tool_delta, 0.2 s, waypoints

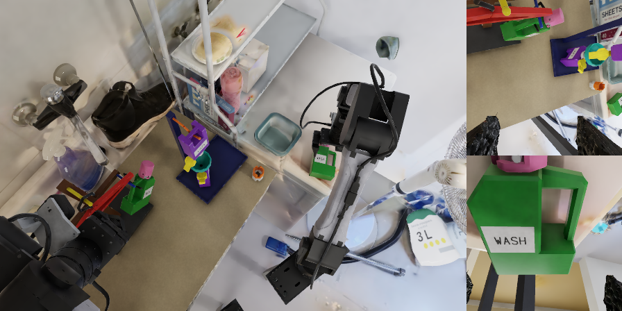R 313 907 377, -4 94 -33, 97 -4 -24, 93. L -218 536 82, -1 86 51, 69 -36 62, 55. Camera 987, 0 92 39, 100 0 0

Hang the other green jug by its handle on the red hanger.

R497495500504498500501 L500500500500500500501
